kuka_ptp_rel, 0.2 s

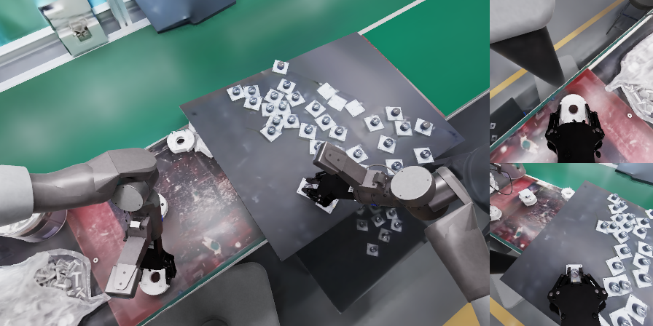R joints -53 61 34 -114 27 21 47, 316 -336 71, 41 49 -77, 77 -64 0, 19. L joints -94 5 131 -87 -19 -45 -64, 199 57 32, -54 19 -82, 32 95 0, 57. Camera 126 -125 785, 37 -10 -93, -23 -97 1

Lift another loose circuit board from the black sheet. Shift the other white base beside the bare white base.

R: PTP_REL {A1 -0.19, A2 -0.22, A3 1.06, A4 -0.65, A5 0.06, A6 0.85, A7 0.61}
R: GRIP(0.0)
L: PTP_REL {A1 -0.36, A2 0.29, A3 -0.11, A4 -0.36, A5 -0.45, A6 0.32, A7 -0.16}
L: GRIP(16.4)
